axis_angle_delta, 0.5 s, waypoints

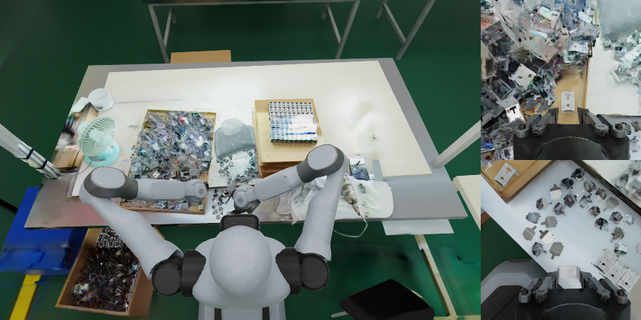R 325 10 37, 13 11 -99, 69 -72 0, 34. L 477 191 66, 52 3 -86, 5 -100 0, 30. Camera -135 -1 1319, 52 -1 -86, -3 -100 -1

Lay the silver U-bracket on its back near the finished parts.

right position: 0.0 0.0 -1.1; rotation: -0.22 0.97 0.09 0.9; gripper: 4.6
left position: 0.8 0.1 -1.3; rotation: -0.49 0.86 0.12 1.1; gripper: 0.0
